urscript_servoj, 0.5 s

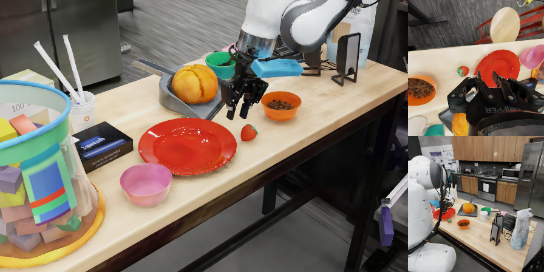R joints 19 6 20 -126 9 144 47, 454 390 110, 7 23 -97, 26 93 24, 40. Camera -157 1220 721, 55 -63 -55, -75 -66 0
servoj([0.3295, 0.1096, 0.3502, -2.1930, 0.1542, 2.5186, 0.8243])
rq_move(140)

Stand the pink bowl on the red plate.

servoj([0.6411, 0.4709, 0.2722, -1.7133, -0.1589, 2.4257, 1.5457])
rq_move(124)
